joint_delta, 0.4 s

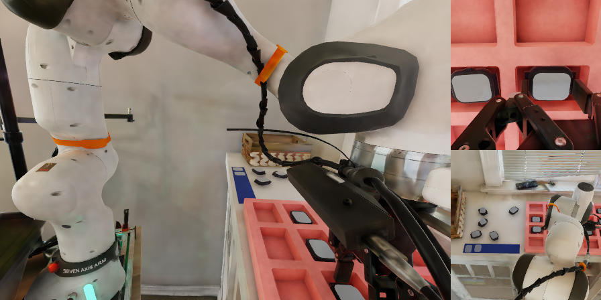R joints -10 1 -33 -119 1 121 -21, 405 -376 38, 1 -1 -100, 38 92 0, 55. Camera 150 -474 286, 39 89 -26, 92 -38 7

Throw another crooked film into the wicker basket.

R498489505522491465506501
